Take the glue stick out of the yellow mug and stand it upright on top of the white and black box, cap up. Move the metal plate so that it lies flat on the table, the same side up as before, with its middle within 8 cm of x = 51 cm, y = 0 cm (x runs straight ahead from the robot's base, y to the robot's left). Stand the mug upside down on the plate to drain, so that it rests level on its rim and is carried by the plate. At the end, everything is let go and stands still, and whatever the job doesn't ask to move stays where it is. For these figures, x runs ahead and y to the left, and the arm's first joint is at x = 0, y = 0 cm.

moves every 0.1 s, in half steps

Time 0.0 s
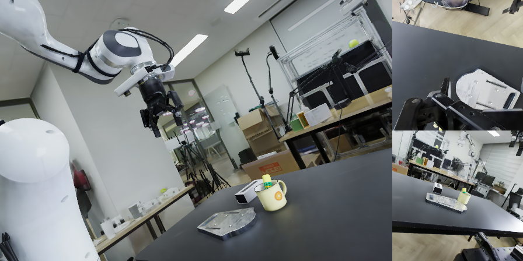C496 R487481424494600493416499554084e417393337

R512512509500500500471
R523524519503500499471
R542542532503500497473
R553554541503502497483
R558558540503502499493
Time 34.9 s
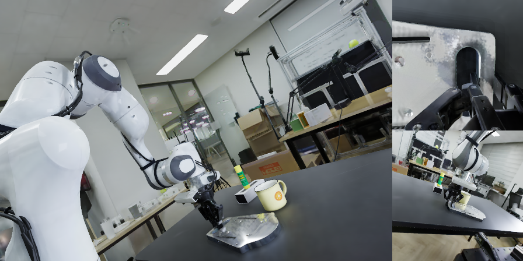C496 R487579473497600500443498582020e448426411

R545458459507502498490
R543460463507504498490
R541462468507504498490
R537462475508502496490
R531464479506502496490
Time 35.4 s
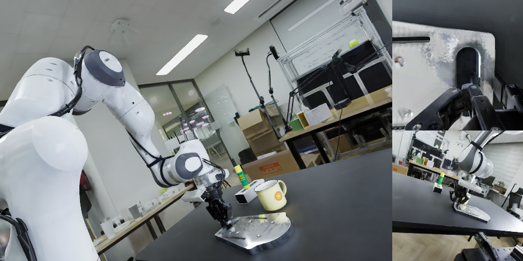C496 R494580466497600500446498584020e452425409

R528466482506502496490
R522466487506500496490
R516470491506500496490
R513474492
R513476494504498495490
R513480494
R513482494
R513484494502498494490
R513486494
R511488493
R510490495
R510492495500498494490
R510494495500498494490
R510496495500498494490
R510496495500498494490
R510496495500498494490
R510496495500498494490
R510496495500498494490
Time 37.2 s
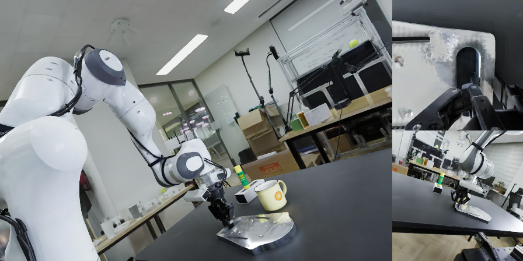C496 R496580465497600500447498585020e453425409

R510496495500498494490
R510496495
R510496495
R510496495
R510496495
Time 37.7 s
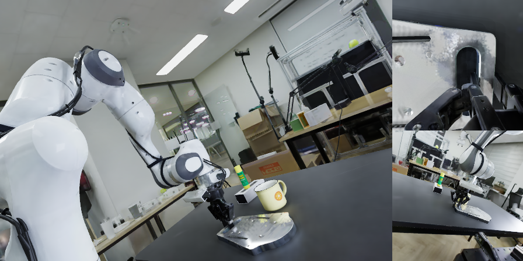C496 R496580465499600501447499585020e452425409

R510496495
R507496498
R501496503
R495496507
R495496507
R495496507500500500514
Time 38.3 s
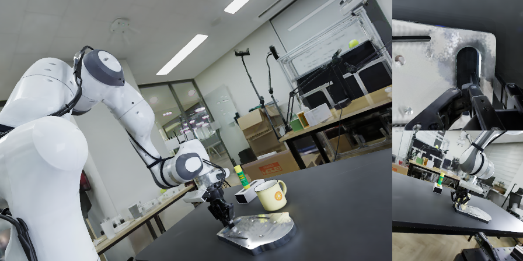C496 R496580465500600500446500584020e452425409

R495496507500500500514
R495496507500500500514
R494496506499502502507
R489498507
R488498509
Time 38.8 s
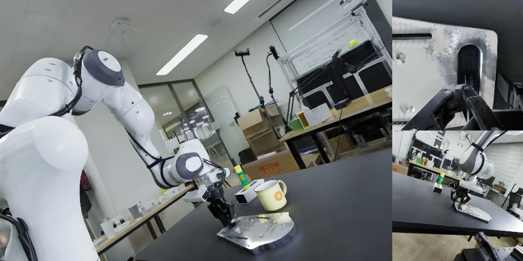C496 R497580465501600501447500585033e451425409

R489498507
R492498505
R494498504
R497498503
hold
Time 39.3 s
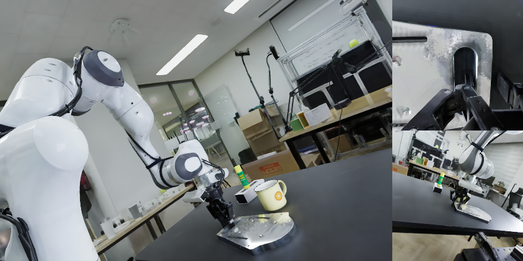C496 R495580466500600500447500585033e451425409

hold
hold
hold
hold
hold
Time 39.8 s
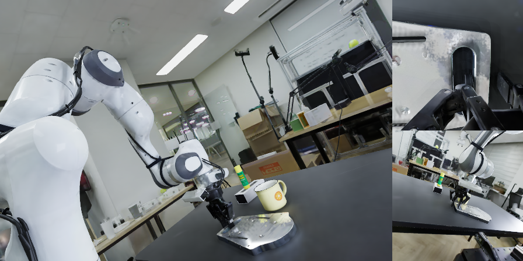C496 R495579466500600500447500585033e451425409

hold
hold
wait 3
R500488500
R503476499
R513444500
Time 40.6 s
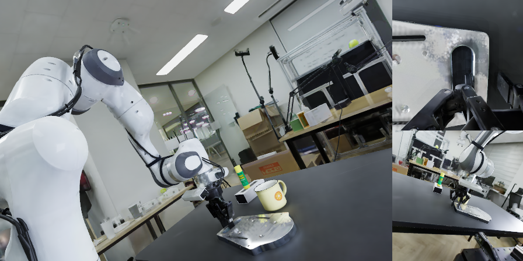C496 R495578467499600500447499585033e451424408

R522418499
R542390500498502499500
R557372502497504501500
R575368504497506501500
R588372511497508501500
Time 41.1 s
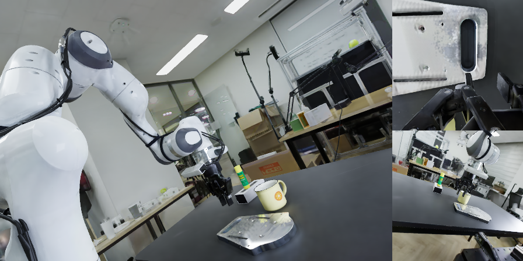C496 R505557468498600500448499585033e451415400

R602390513497510503509
R613408518497510503509
R611440521497508503508
R606468524497506503500
R600490528497504503500
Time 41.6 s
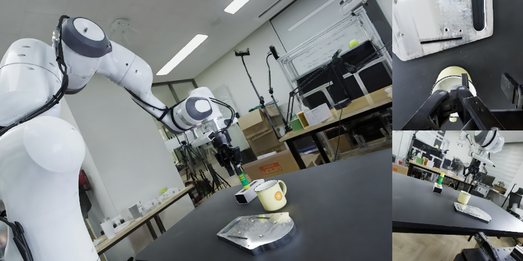C496 R525538469495600499454499589043e456413396

R573510527
R574528531496500501500
R577540534497500503500
R588544538
R571540534
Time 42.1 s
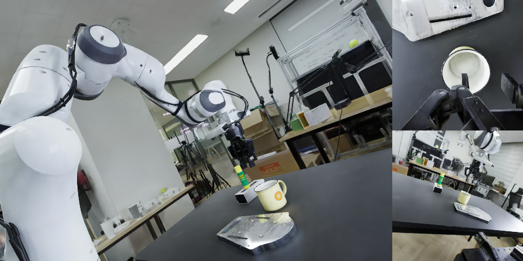C496 R539539469494600496457501590043e463421400

R570552536501500504500
R566564541
R568570546502500505500
R556566546
R548566543502500505500
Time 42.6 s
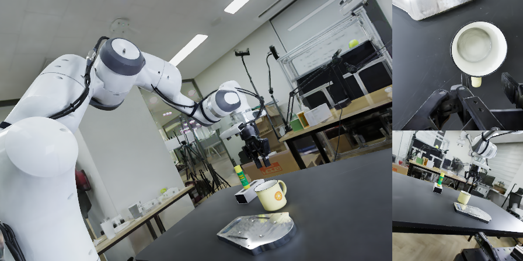C496 R551545470493600494459503591043e471432404

R537562543504500506500
R531558543505498504500
R525554541505498504500
R520550539505498504500
R514544537505498504500
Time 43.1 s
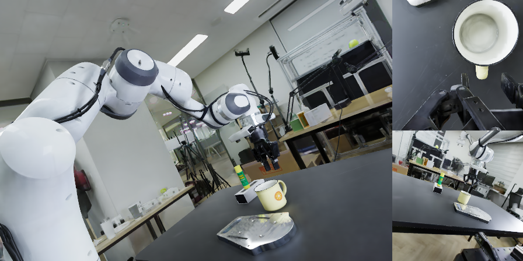C496 R558551471492599493460503592043e476441406

R512540536507498505500
R509540535507498505500
R507540534507498505500
R507540534505498504500
R502536535506498502500
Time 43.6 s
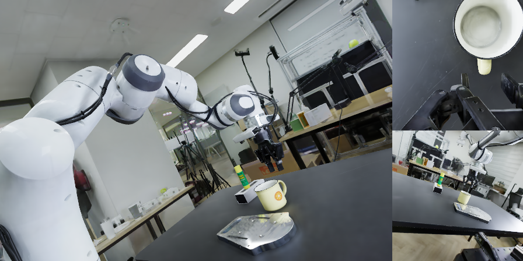C496 R561554472492599493461503592043e479445406

R498532533506498502500
R495530532508498503500
R493526531508498503500
R492524529508498503500
R492524529506498502500
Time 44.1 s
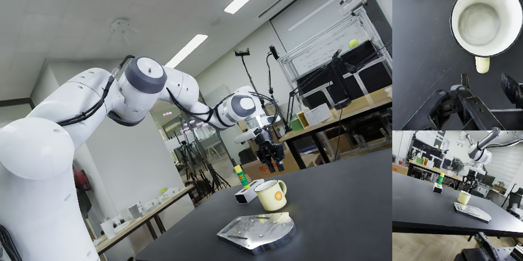C496 R561555474491599494461502592043e479447406

R494524523
R498518518
R500510511
R502502505
R504496501
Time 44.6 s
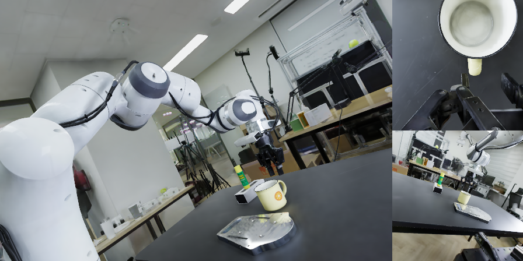C496 R560558476490599495460500591043e480451407

R503496499
R503496497
R501498496
hold
hold
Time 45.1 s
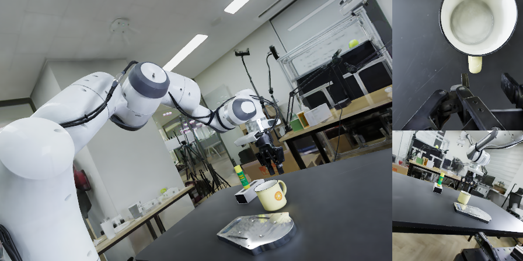C496 R560558476491599495459501591043e480451407

hold
hold
R497500497
R497500497
R497500497
R497500497
R497500497
R497500497
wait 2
R498496499
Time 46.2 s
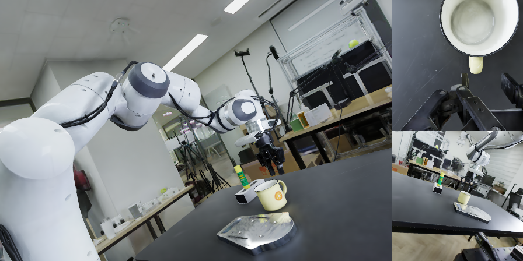C496 R560558476491599495460501592043e479451407

R498496499
R498496499
R496510499501502503500
R496524499
R494544498
R496558499
R497552501
R499554504
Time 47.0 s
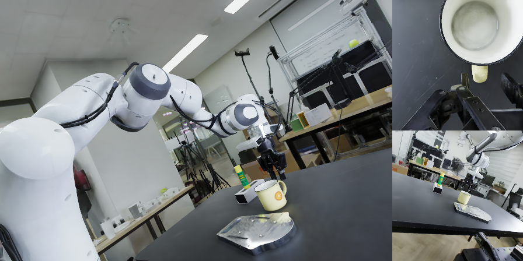C496 R559564475490599495461501592043e480452408

R498548506
R497546508
R499538508
R498534506
R498530506
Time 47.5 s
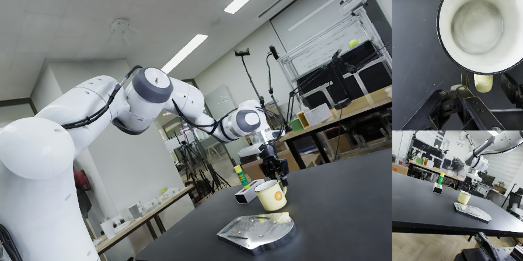C496 R558569474490599495461501592043e480454408

R496530505
R496528505
R496528505
R496528505
R498524506
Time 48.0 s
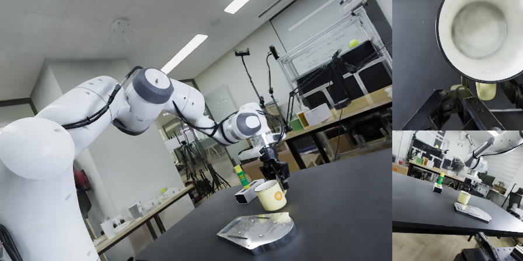C496 R557572474490599495461501592043e480454409

R500520506
R499516508
R501514509
R502512507
R504508506
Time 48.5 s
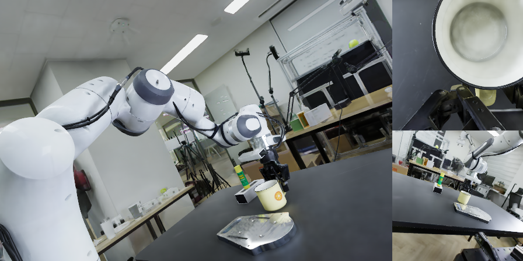C496 R556574474490599495460500592043e480455409

R507504505
R507500505
R507498505
R505498504
hold
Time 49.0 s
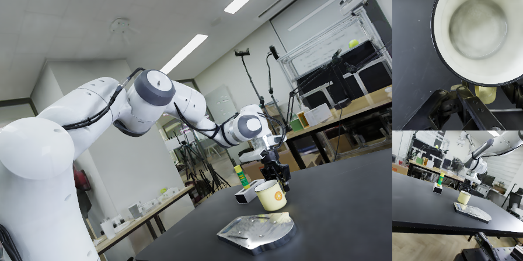C496 R557574474490599496460500592043e480456409

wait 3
R497500497
R497498497
R497498497
hold
hold
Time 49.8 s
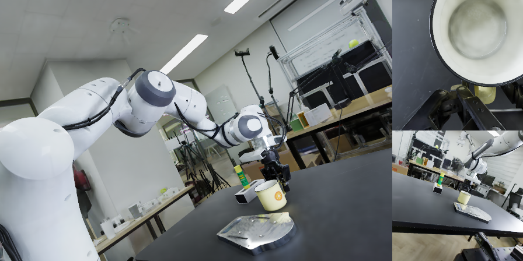C496 R557575475490599496460500592043e480456409

hold
hold
R500498500498500499460
R500498500498500499460
R501498498499500497460
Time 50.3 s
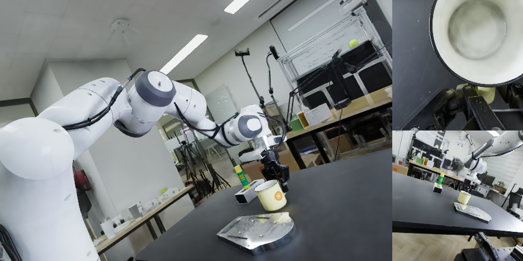C496 R557574475490599496460500592026e480456409

R501500498499500497470
R501500498499500497480
R501500498499500497483
R501500498499500497483
R501500498499500497483
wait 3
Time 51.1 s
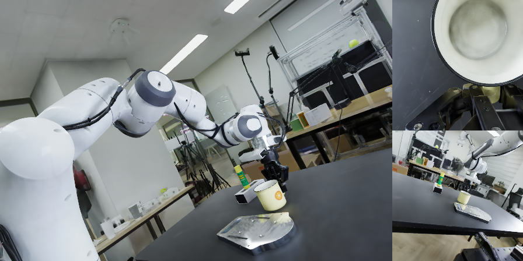C496 R557574475490599496460500592017e480456409

hold
R501486496499502497490
R500472494499504496490
R497444486498508487490
R490418479498512482490
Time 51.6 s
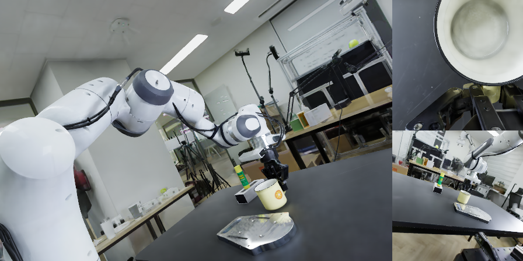C496 R559572475495600495462502592017e478453409

R478396467497516473490
R465384455496520469490
R451388442495522462490
R442396432495524460490
R435414427496526458490
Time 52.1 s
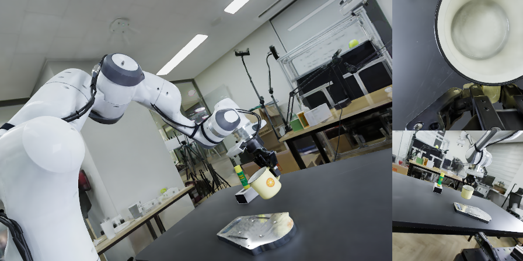C496 R558556469520598492476513596017e463435411

R431428426496526458490
R432438429497526456490
R437446433497526456490
R440450436499526455490
R445452440499524455490
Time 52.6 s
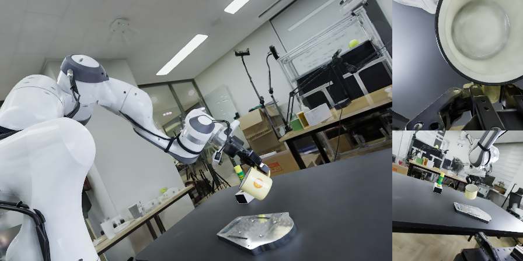C496 R548546458547587482498521598017e438426413

R448456443499524455490
R456462446498524452490
R460472451495524449490
R463480455494524447490
R465484455493522444490
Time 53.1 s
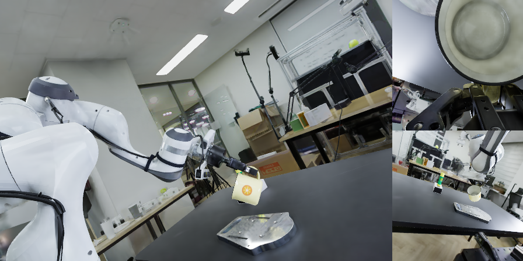C496 R536542448565570472520520596017e412432415

R465484455491524443490
R466482454491524443490
R465482455491526443490
R466486458493526444490
R463492461493526444490
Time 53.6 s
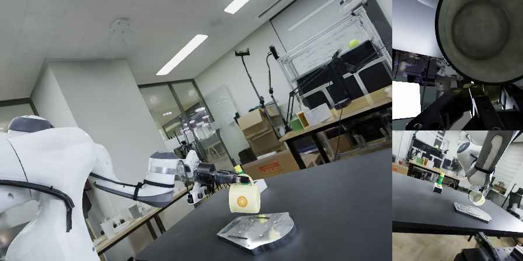C496 R527541439579545458540514591017e389451415

R464502465493526444490
R463512472493526449490
R475516487495520462490
R484522492494516470490
R488524493496516477490
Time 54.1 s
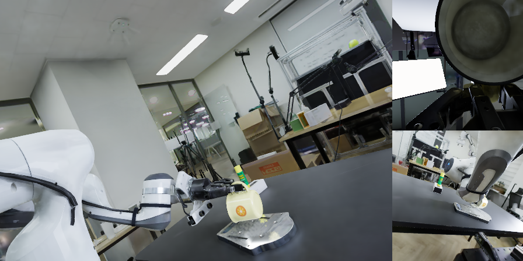C496 R520542434583521449552503585017e378469411

R488526491497516480490e515544512
R491520497498514487490e518520515
R492522497496510492490
R498520499497510497490
R499520497494508498490
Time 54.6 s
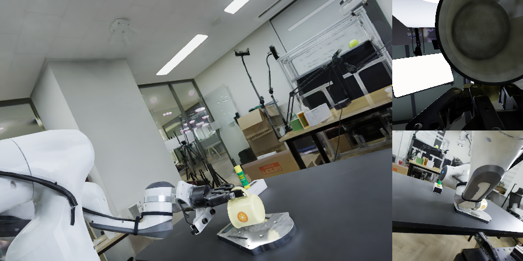C496 R518546433583515446555498583017e378475411

R501520498494508498490
R501522498494508498490e534488525
R503522499494508498490e535484527
R503518499496508501490
R501514498497508503490
